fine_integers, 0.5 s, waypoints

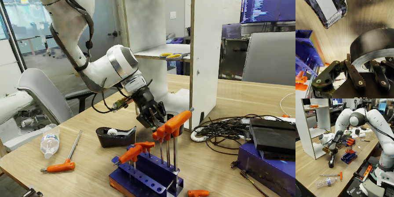R 621 -28 77, -4 -57 -82, 100 -7 0, 32. Camera 123 -337 473, 74 53 -41, 56 -83 -8
62096,-2778,7662,19520,18161,-6122,3151

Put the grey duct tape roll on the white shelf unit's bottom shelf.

71465,1239,8334,13703,22035,-4374,4
